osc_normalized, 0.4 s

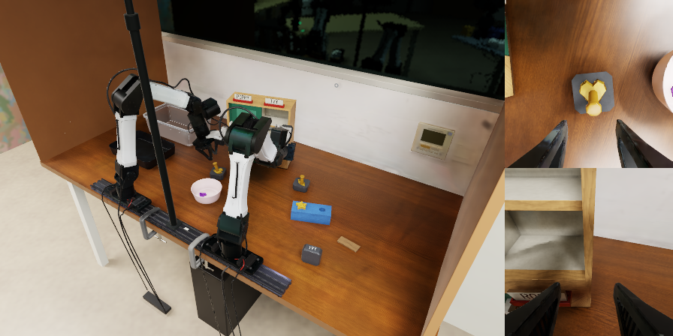R 502 -147 137, 90 26 -35, 27 -96 0, 52. L 332 101 101, 10 -32 -94, -97 -25 -1, 45. Camera -598 -742 901, 67 47 -57, 57 -82 -1

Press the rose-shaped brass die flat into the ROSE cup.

[0.000, 0.000, 0.000, 0.000, 0.000, 0.000, -0.11, 0.003, -0.003, 0.000, 0.002, 0.008, -0.002, 0.05]
